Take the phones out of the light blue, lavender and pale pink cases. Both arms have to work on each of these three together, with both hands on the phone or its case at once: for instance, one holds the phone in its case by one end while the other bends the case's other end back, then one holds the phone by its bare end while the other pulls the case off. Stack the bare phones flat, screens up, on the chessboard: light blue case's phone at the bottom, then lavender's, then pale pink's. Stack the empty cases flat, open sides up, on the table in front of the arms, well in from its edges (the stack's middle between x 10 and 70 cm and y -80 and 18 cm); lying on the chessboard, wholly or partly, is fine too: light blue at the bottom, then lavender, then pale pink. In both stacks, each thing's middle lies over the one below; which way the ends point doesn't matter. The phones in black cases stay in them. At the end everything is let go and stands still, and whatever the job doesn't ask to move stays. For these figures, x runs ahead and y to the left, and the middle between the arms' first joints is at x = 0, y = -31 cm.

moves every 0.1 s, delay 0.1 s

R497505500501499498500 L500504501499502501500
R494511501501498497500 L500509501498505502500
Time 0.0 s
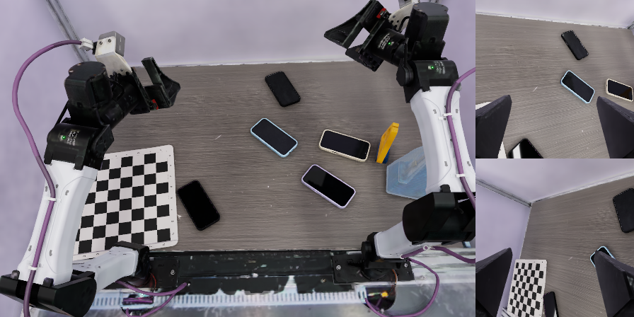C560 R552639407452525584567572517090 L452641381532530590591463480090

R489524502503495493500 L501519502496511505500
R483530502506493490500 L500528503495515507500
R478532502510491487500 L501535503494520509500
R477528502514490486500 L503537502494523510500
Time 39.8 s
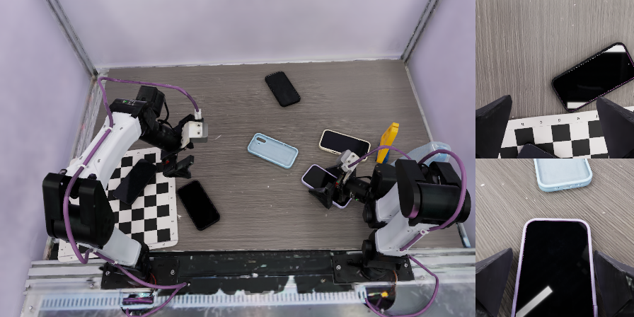C560 R550732365424525560563503578089 L463703366566575501502499400089

R499502505
R500502504
R500501503
R500501503
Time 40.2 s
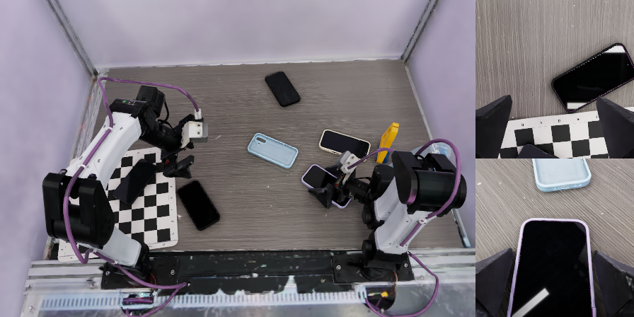C560 R550733366424524561563501578089 L463703366566575501502499400089

R500501502
R500501502
R499501502
R500501502
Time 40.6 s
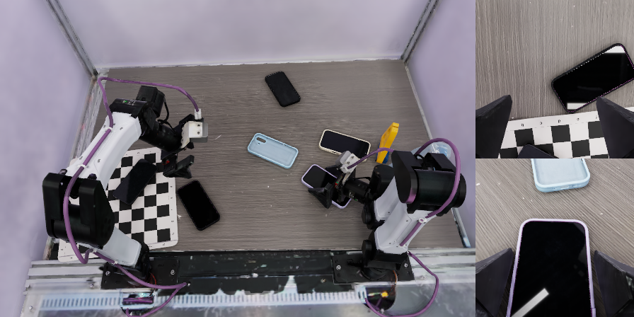C560 R550733366425524561563501577089 L463703366566575500502499400089

hold
hold
hold
R500501500499500500471
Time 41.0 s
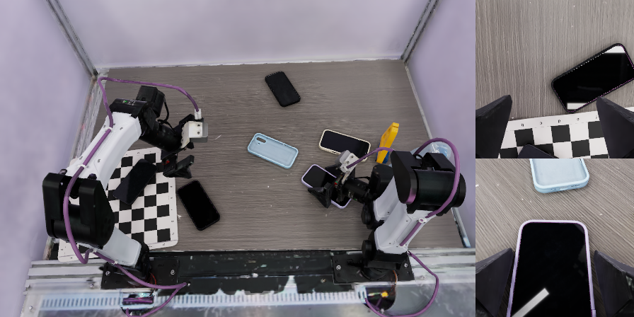C560 R550733367425524562564501577089 L463703366566575500502499400089

R500501500499500500471
R500501500499500501479
R499501499499499501485
R499501499499499501485
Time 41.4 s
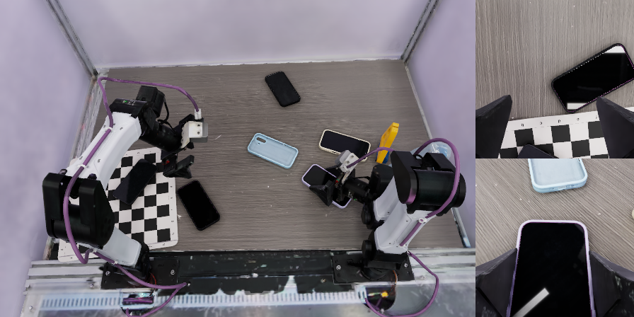C560 R550733367426525562565501576075 L463703366566575500502499400089

R499501499499499501485
R499497499
R499492499
R499477499
R499463499
R500464502
R497463502
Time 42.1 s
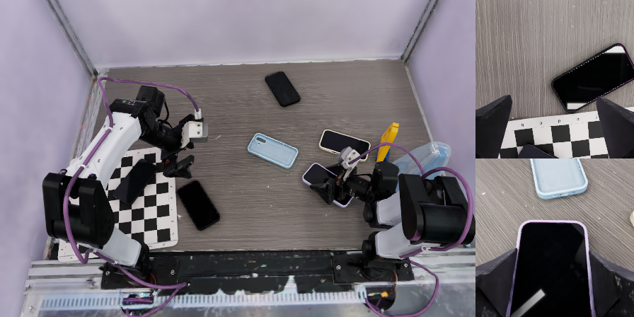C560 R550726367426524563565501576075 L463703366566575500502499400089

R493470498496497500490
R493480497495497500490
R483476501501494500490
R474482502503492501490
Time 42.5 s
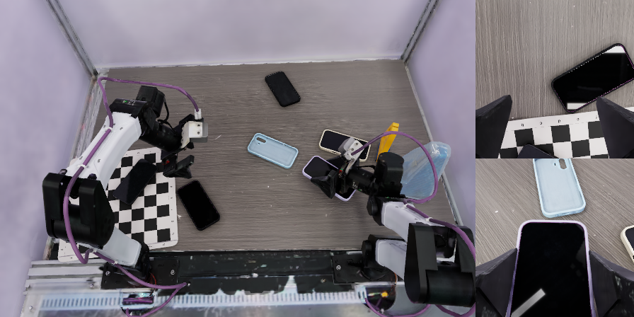C560 R548717366425525561564503577075 L463703366566575500502499400089

R462486502503489501490
R457481506507488502490
R456476513510489502490
R455471517513489504490
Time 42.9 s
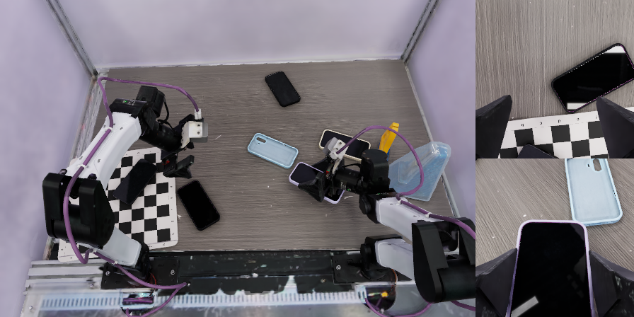C560 R537719362417529548553511584075 L463703366566575500502499400089

R454468518515490505490
R453466519516489506490
R452465518517489507490
R451465518516489508490
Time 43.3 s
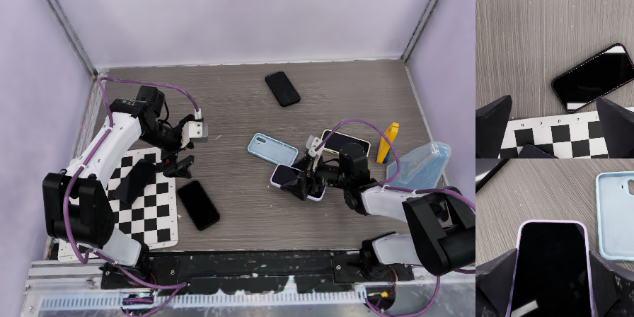C560 R523719362411529536541513590075 L463703366566575500502499400089

R450465517516489508490
R449465515515488509490
R449465514515488509490
R449466513514488510490
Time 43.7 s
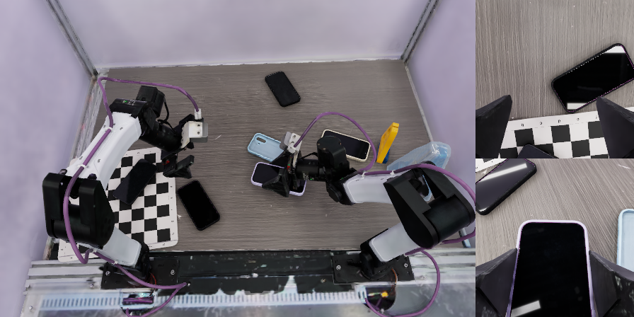C560 R509717363407526525529512595075 L463703366566575500502499400089

R450467512514488510490
R450467511513488510490
R455468509513488510490
R458468507512489510490
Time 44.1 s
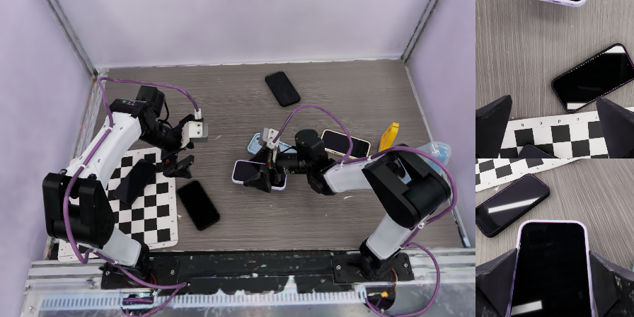C560 R495715365404523515518511598075 L463703366566575500502499400089

R465470505511490510490
R469471504511490510490
R473472503511491510490
R476472503511492510490
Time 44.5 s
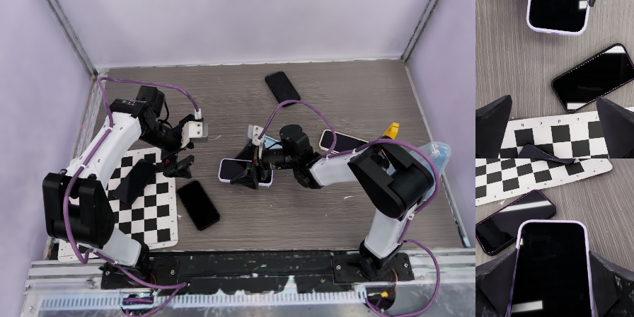C560 R486714366403521508511511599075 L463703366566575500502499400089

R478472502511492510490
R480472502510493510490
R483472503510494509490
R484472503511494509490
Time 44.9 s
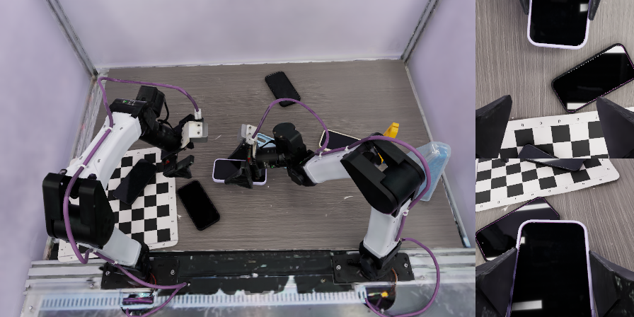C560 R482713365402520504507511599075 L463703366566575500502499400089

R484473503511494509490
R483474503510494509490
R483476502510494508490
R485476502510494508490
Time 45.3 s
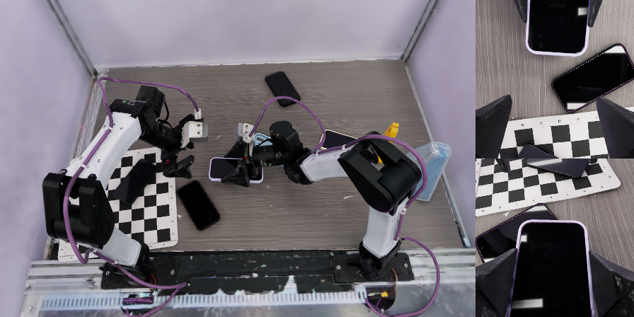C560 R480712366402519502504510599075 L463703366566575501502499400089

R488476502510495508490
R490477502509495508490
R492479501509496507490
R492479502509496507490
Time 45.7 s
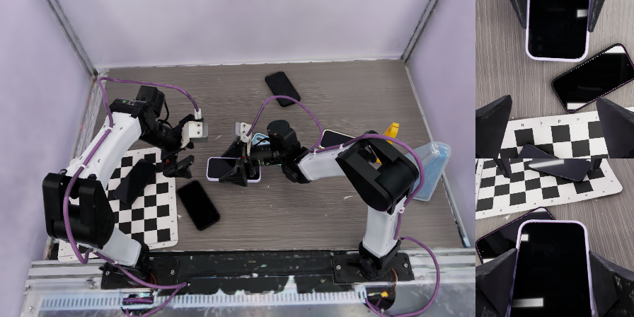C560 R479711366402518501503510599075 L463703366566575501502499400089

R492478502509496508490
R493479502509497507490
R494483502508498506490
R496488502506499504490
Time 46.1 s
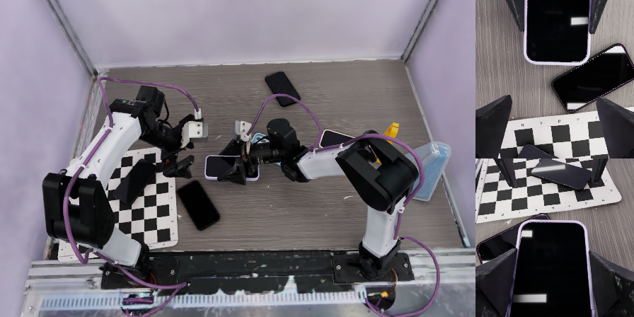C560 R477709366401515499500507600075 L463703366566575501502499400089

R498492502504500503490
R499495502503500502490
R500498501
hold
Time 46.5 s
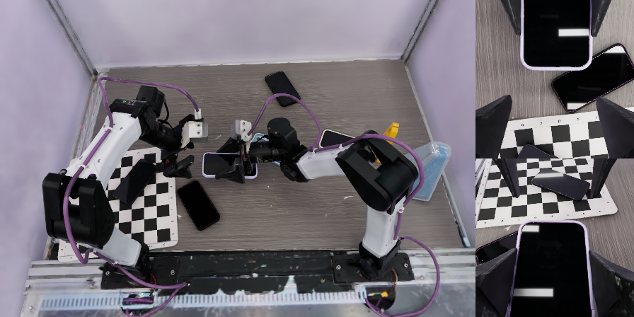C560 R476706366401511498499503600075 L463703366566575501502499400089

R501502501
R501502501
R501502500
R501502500
R501502500
R501502500
R501502500
R501502500
R501502500 L501502500
R501502500 L502504500
R501502500 L504508500
R501502500 L506512500
R501502500 L509515499
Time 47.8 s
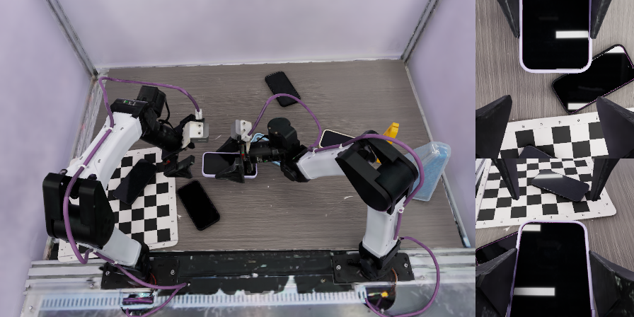C560 R476706366401511498499502600075 L464703366566575500501500400089

R501502500 L511518498499500500500
R501502500 L515516499
R501502500 L518514500
R501502500 L520513501
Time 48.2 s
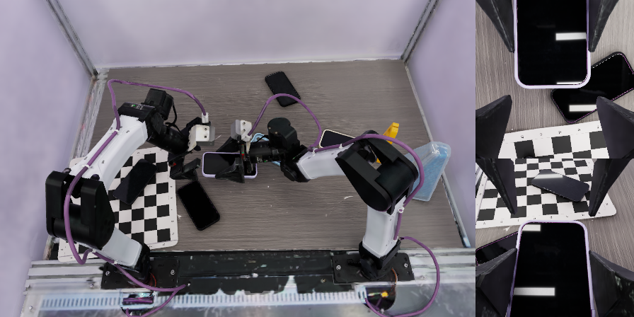C560 R476706366401511498499502600075 L468705365567574499499500400089

L519513501498498501500
L513514502498497502500
L507515503497496503500
L501515503497496503500
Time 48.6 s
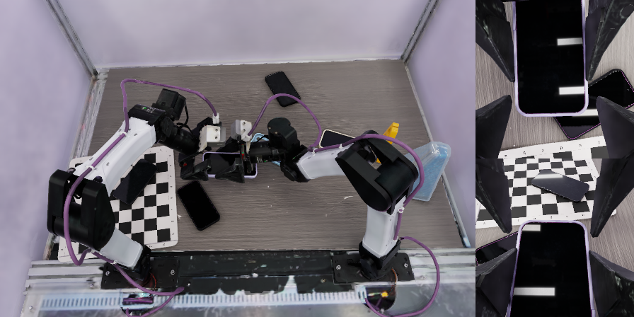C560 R476706366401511498499502600075 L475705365568573499498501400089

L498516502497497504500
L497516502497497504471
L497516501497498504471
L496515501497498503479
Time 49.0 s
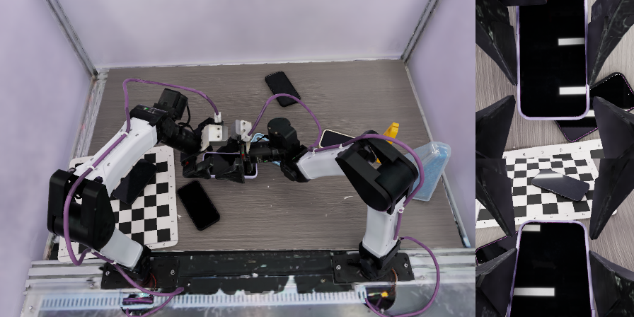C560 R476706366401511498498502600075 L476704365568573500499501400078

L495515501497498503487
L495514501497498503487
L494512501498498502487
R499497501501500502508 L493512501498498497490
